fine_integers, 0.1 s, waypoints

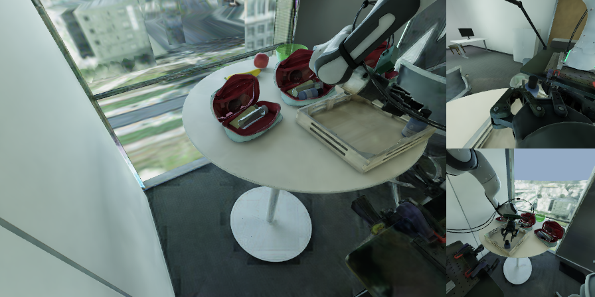R 389 -159 92, -82 -48 -31, -51 86 1, 49. Camera 146 562 500, 67 -26 -70, -43 -90 -8
38868,-15942,9190,5078,-18347,3482,4939

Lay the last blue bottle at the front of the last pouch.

37589,-16568,9013,5021,-18641,3599,4881
